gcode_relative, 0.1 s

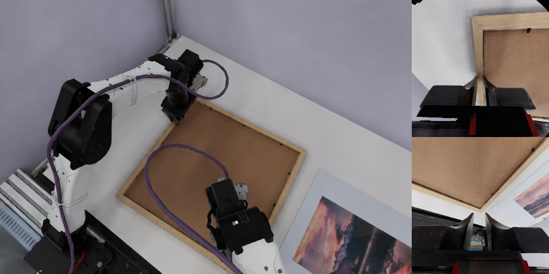R 217 -48 83, 16 -5 -99, 61 -78 13, 31. L 444 319 26, 18 9 -98, 3 -100 -8, 16. Camera 137 -6 756, 37 26 -89, 57 -82 0

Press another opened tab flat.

T1 G91 G1 X-4.0 Y3.1 Z-0.9 A-0.6 B-0.7 C3.5 S31.7
T2 G91 G1 X0.0 Y0.0 Z0.0 A0.0 B0.0 C0.0 S0.0
